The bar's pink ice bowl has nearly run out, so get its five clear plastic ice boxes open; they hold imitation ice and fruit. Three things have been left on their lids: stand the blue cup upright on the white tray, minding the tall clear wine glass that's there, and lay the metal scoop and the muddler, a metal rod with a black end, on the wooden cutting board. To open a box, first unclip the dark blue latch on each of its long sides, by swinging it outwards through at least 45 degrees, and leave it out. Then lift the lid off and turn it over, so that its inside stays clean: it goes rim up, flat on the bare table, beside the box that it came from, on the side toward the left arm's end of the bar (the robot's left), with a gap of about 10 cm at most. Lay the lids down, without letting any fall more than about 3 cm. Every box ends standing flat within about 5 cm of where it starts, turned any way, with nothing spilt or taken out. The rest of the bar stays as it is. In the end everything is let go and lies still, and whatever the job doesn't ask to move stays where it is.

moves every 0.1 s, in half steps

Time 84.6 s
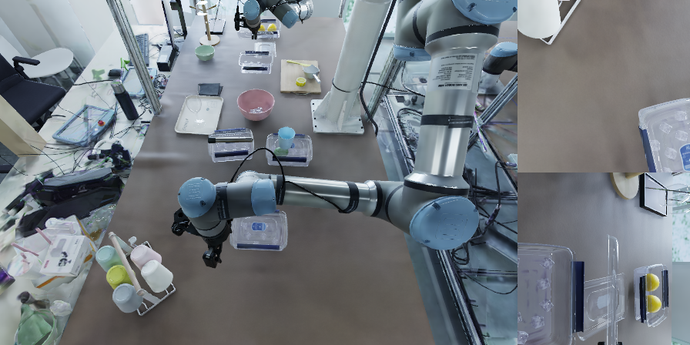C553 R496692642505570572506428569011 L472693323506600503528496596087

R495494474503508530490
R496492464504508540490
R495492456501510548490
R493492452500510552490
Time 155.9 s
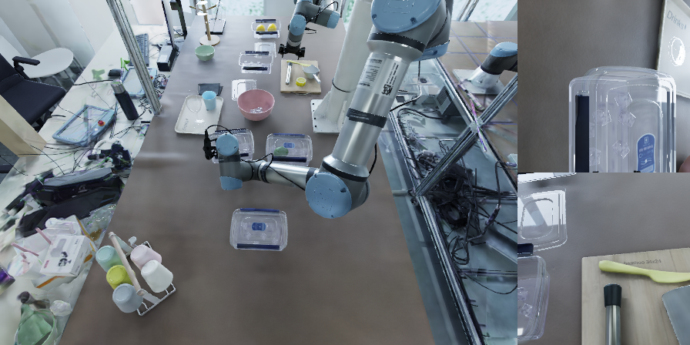C553 R547721621500586551599509485088 L467729452493579561492438578032

L500512484
L501512488
L501512488
L501510490
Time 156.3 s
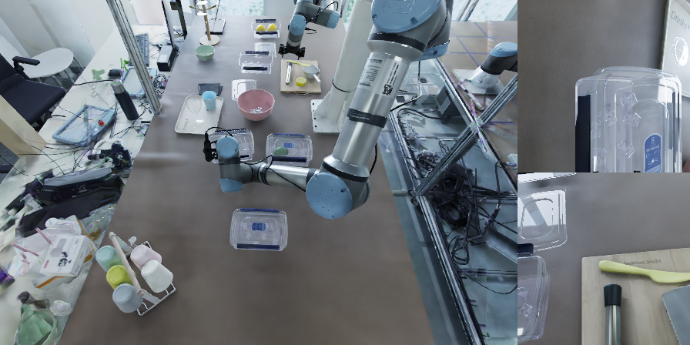C553 R547721621500586551599509485088 L467731450494579561492439578032

L501510492
L501510492
L501510494
L499510494
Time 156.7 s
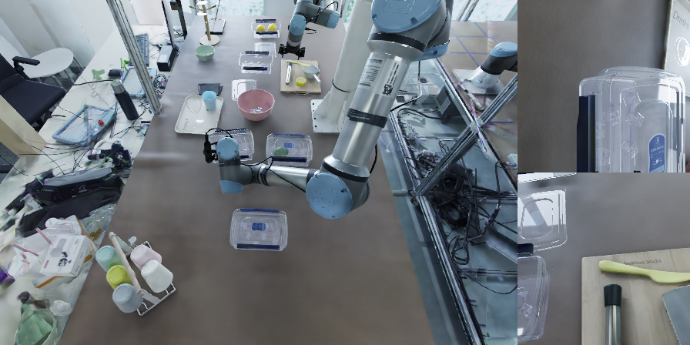C553 R547721621500586551599509485088 L467731449494579561492439578032

L500510496
L502510496
L502510498
L502510498
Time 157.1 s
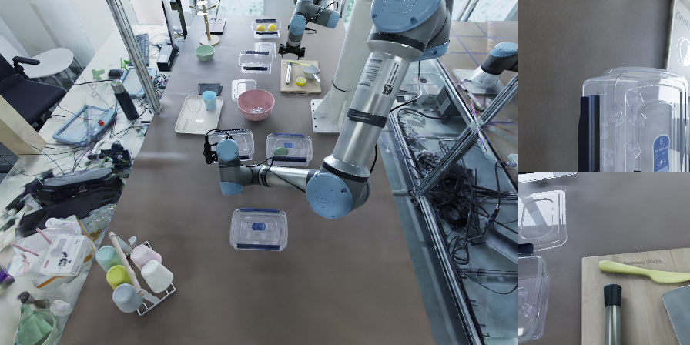C553 R547721621500586551599509485088 L467732448493579561492439579032

L502510498
L500510498
L500510500
L500510500
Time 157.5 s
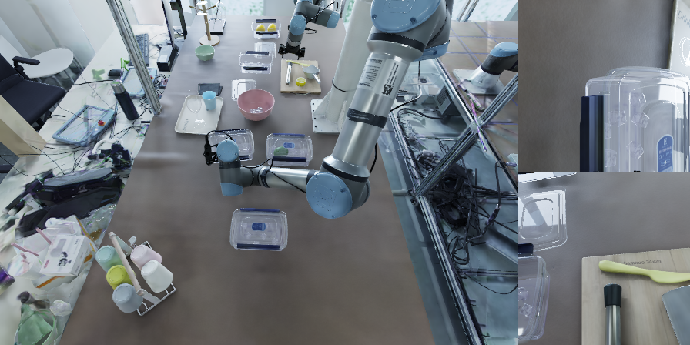C553 R547721621500586551599509485088 L467733448493579561492439579032

L500508502
L500506502
L500504502
hold
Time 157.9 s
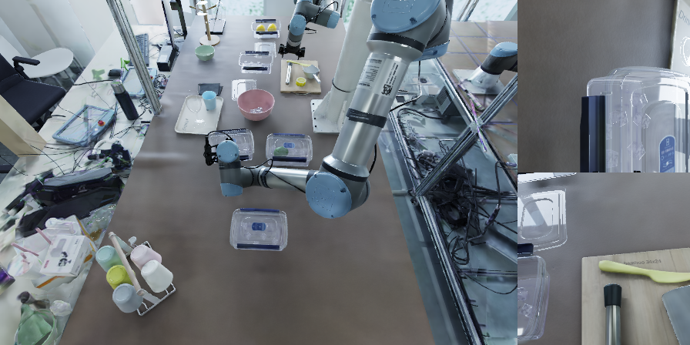C553 R547721621500586551599509485088 L467734448493579561492439579032

hold
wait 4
L500500504510500501500
L501502506520500502500
L499504512526500501500
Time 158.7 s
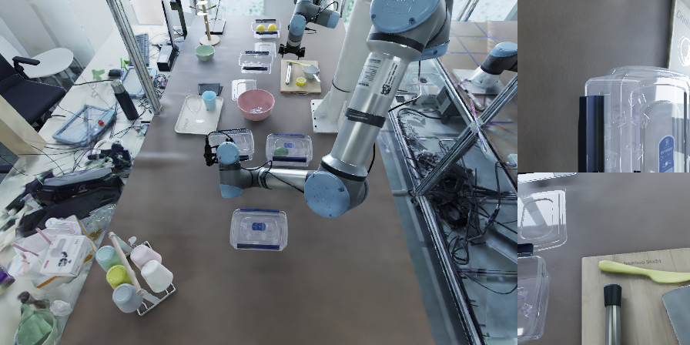C553 R547721621500586551599509485088 L467734448493577564492436576032

L500504516528500503500
L498504520520500502500
L498502522514500500500
L498502522508500501500
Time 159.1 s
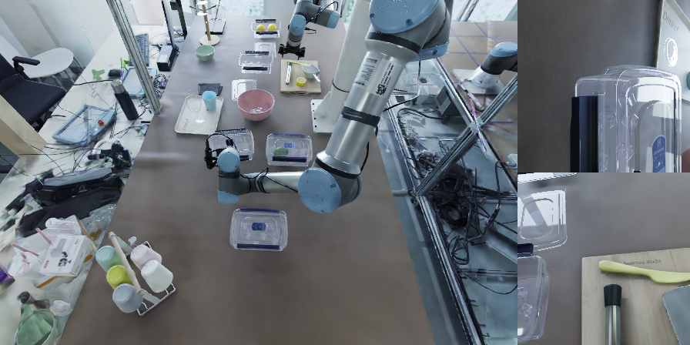C553 R547721621500586551599509485088 L467735451493570571493429570032

L498500520
L498498516
L499496512
L499496508500500500468
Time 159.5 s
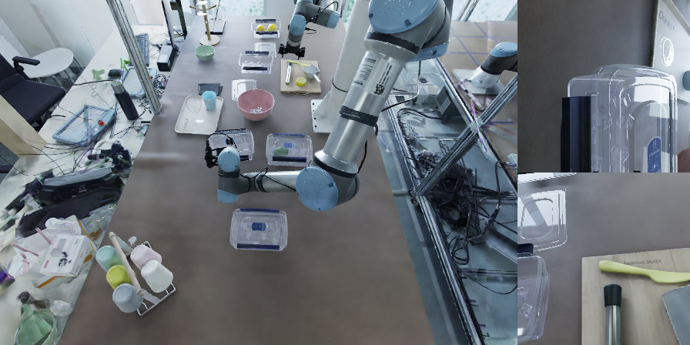C553 R547721621500586551599509485088 L466735453492569572493428569032

L500498504500500500468
L500498504500500500468
hold
L500498502500500500477
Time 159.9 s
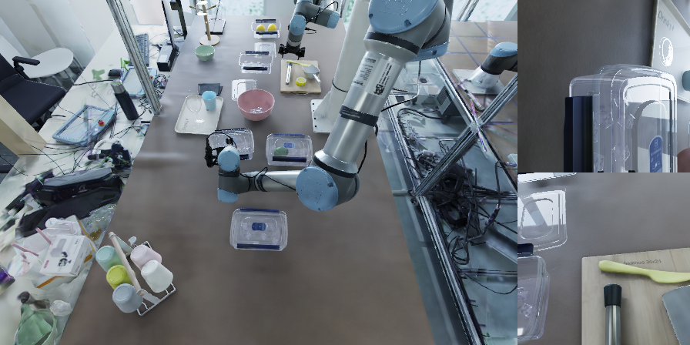C553 R547721621500586551599509485088 L466735453492569572493428569023

L500498500500500500478
L500500500500500500478
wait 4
L500494500
L500486500
L500474502
L498464502
L498456504
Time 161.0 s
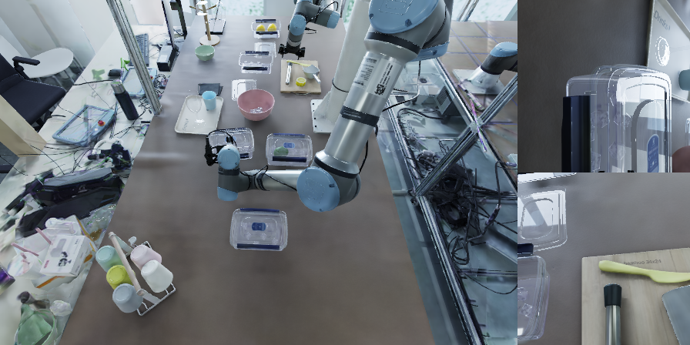C553 R547721621500586551599509485088 L466732454493569572493428569021

L498462504
L498460504500500500480
L497458506500500500481
L497456506500500500482
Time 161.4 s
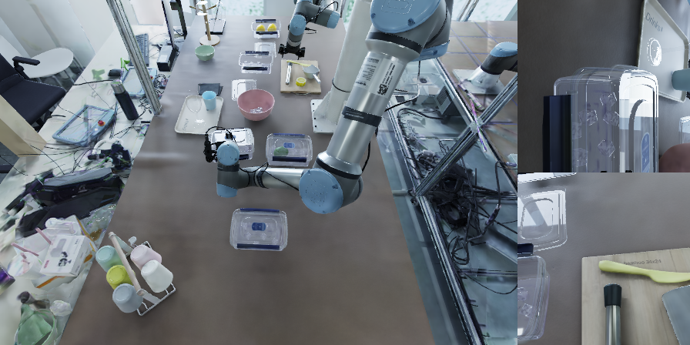C553 R547721621500586551599509485088 L466727455493569572493428569017

L497452508
L497452508
L499460506
L497460508
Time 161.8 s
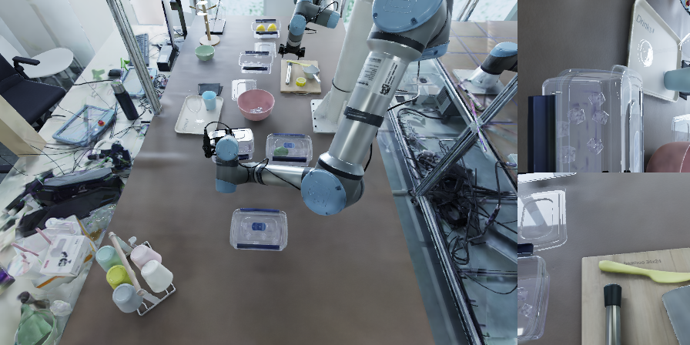C553 R547721621500586551599509485088 L466722456493569572493428569015

L497458510
L498456514
L498454516
L498456516
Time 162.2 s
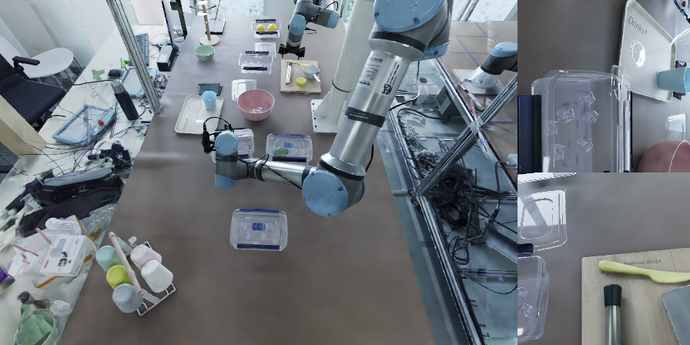C553 R547721621500586551599509485088 L466717458493569572493428569013

L498454514
L497452512
L497452510
L497450510
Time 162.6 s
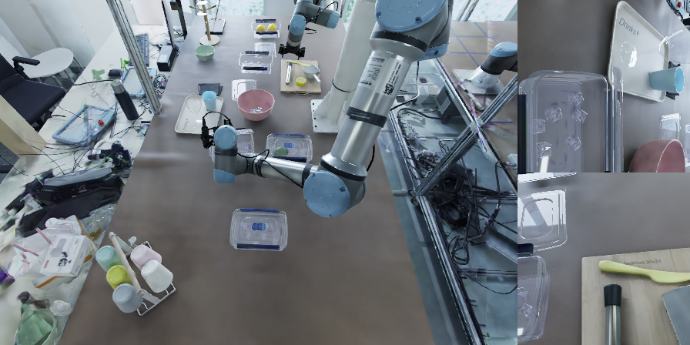C553 R547721621500586551599509485088 L466712459493569572493428569011

L497450510
L497454510
L499454506
L498454504
